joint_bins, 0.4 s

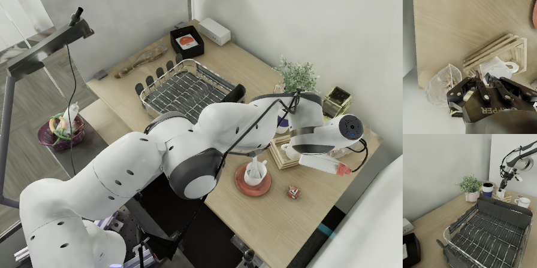R joints -14 60 -14 -63 39 129 -71, 775 -267 279, 30 18 -94, -45 89 3, 23. Camera 134 -315 1168, 38 37 -85, 70 -72 0

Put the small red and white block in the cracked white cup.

134 103 119 101 128 127 134 161
